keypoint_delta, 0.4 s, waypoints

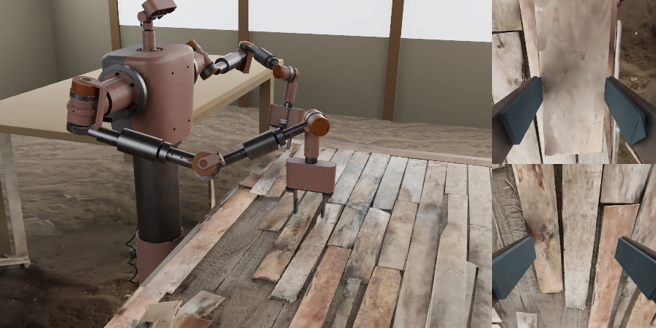R 191 733 1595, 0 100 1, 94 0 -34, 75. L 145 745 2268, -16 96 -21, -92 -7 39, 55. Camera 864, 0 34 94, 100 0 0

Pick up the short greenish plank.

R500500500504500498496500501 L501495496538504486463498517
